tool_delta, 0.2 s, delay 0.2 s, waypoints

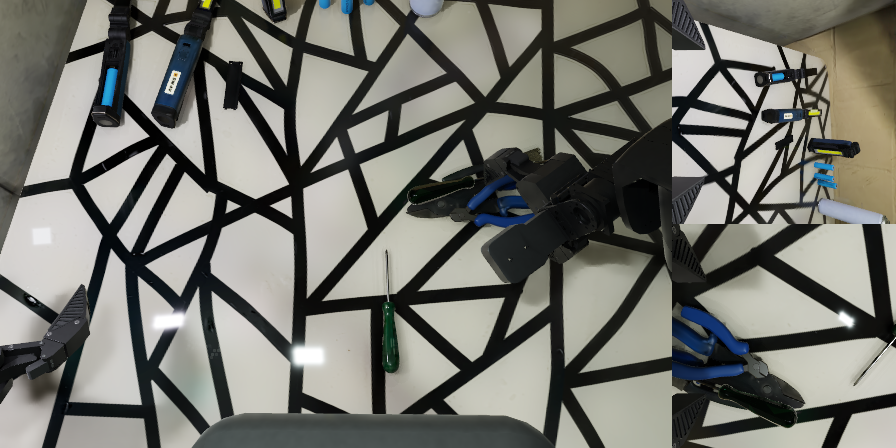R 231 786 221, -8 98 16, -58 -17 79, 99. L -336 674 124, 21 56 80, 96 1 -26, 108. Camera 846, -1 97 25, 100 1 0

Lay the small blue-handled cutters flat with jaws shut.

R486502501496496520501
